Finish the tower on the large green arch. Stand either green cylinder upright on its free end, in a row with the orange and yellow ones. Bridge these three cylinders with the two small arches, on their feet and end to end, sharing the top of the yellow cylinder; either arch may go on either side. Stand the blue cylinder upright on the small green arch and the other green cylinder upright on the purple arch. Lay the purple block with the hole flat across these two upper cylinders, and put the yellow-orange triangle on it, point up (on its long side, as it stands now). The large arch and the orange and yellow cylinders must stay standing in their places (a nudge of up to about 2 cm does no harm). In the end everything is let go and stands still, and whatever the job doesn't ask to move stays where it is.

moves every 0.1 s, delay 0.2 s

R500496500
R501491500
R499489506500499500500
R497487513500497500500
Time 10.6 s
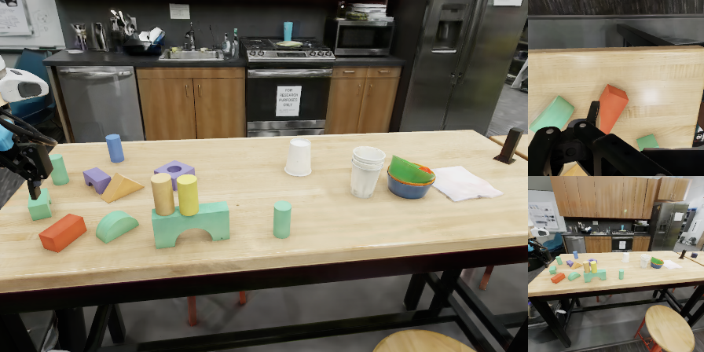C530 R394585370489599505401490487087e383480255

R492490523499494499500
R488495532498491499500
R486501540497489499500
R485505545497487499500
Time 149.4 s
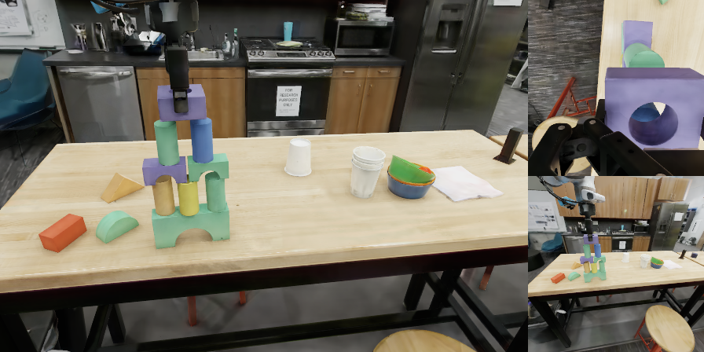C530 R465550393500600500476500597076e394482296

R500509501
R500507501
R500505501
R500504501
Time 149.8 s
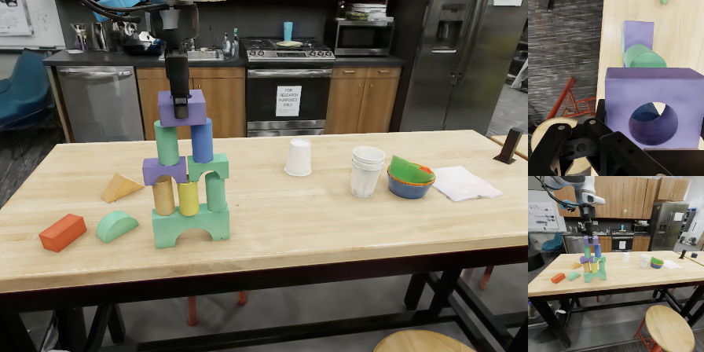C530 R465553393500600500476500597076e394482296

R500504501
R500503501
hold
hold
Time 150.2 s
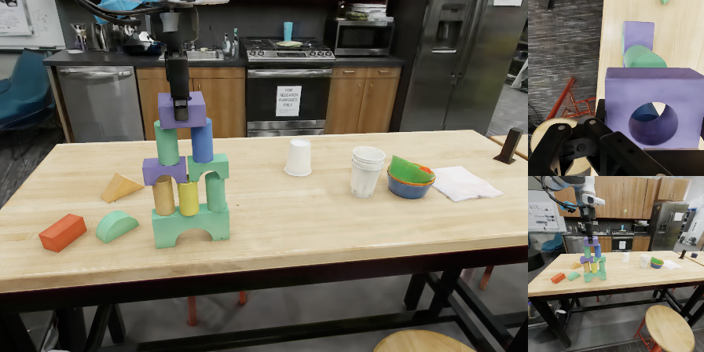C530 R464553393500600500476501597076e394482296

hold
hold
hold
R500499500500500500514
R500499500500500500511
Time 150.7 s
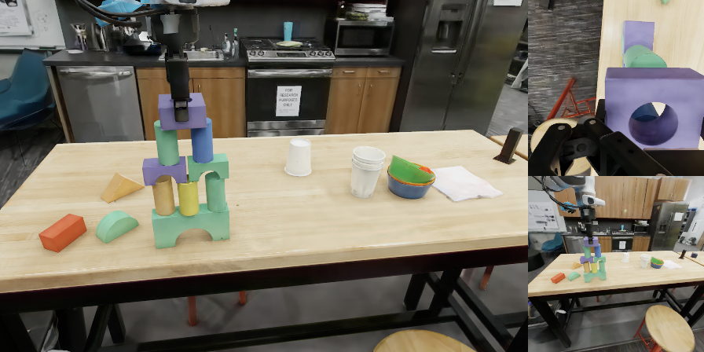C530 R464554393500600499476501597076e394482296

R500499500500500500511
R500499500500500500506
hold
hold
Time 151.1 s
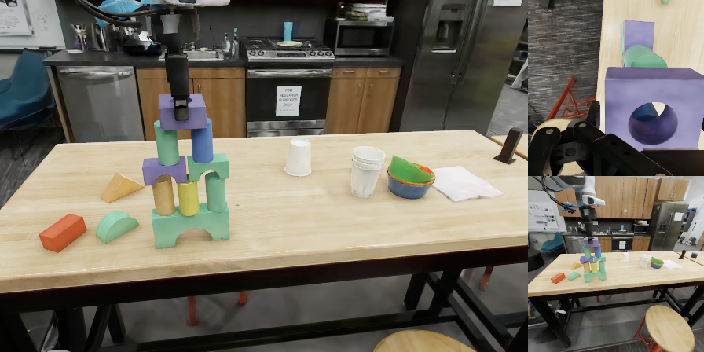C530 R464554393500600499476501597087e394482296

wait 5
R499493498
R497487497
R495477497
R492468496
R484462498
R477460502
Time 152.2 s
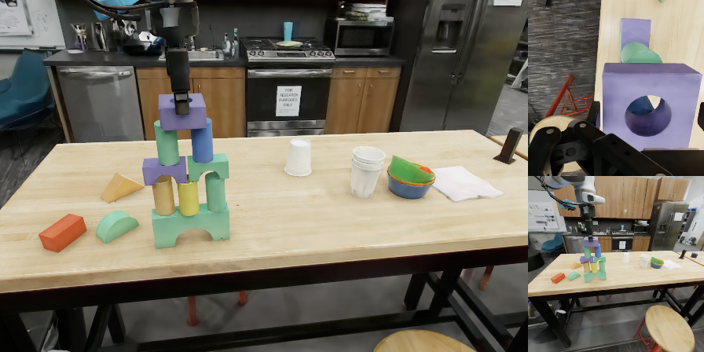C530 R465551394501600501475500597087e394482296

R469468508498499501500
R463476513498498501500
R459488517497496501500
R457496519497495501500
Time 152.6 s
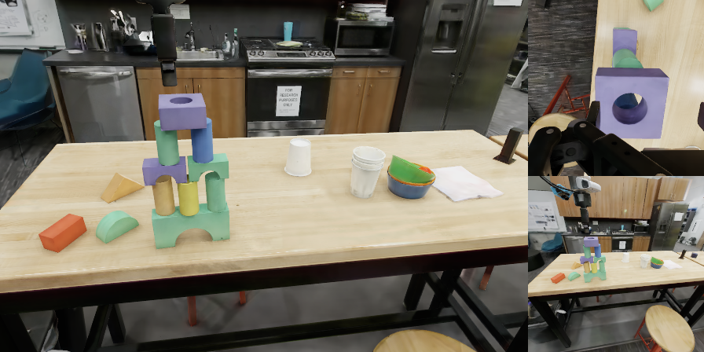C530 R459540396501600502473498596087e393481295

R458504520497494500500
R460509521497494500500
R463514521497493500500
R465518523497493500500
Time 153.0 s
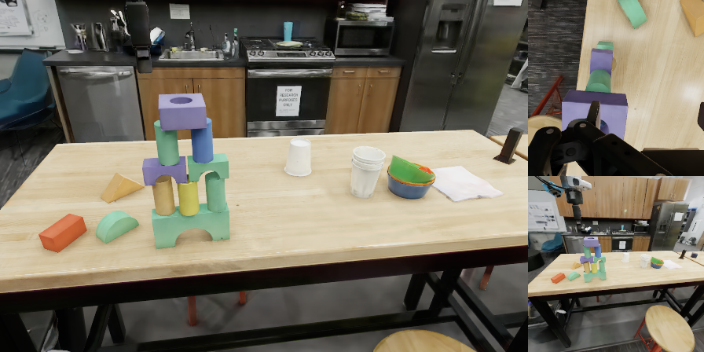C530 R447538403501600502467498594087e391481296

R467523524498493500484
R469525526499492500484
R470528527499491500487
R471530526500490500500
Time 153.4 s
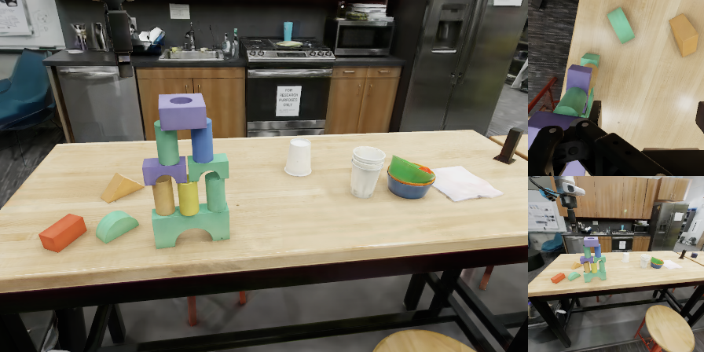C530 R436542409500600500459500591080e390482299

R473533526500489500500
R474534525500489501500
R475536524500489501500
R476537524500489501500
